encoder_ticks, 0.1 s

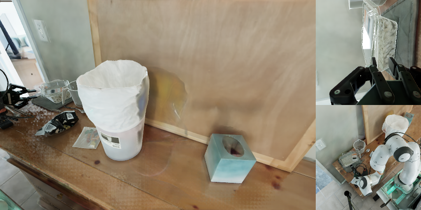R joints 10 26 52 -142 -113 94 63, 433 344 70, 96 -15 -22, -22 4 -97, 31. Camera 75 -559 525, 75 34 -56, 44 -90 5
2160,2342,2640,428,767,3113,2768,31

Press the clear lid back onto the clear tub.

2030,2144,2736,392,909,3373,2669,44
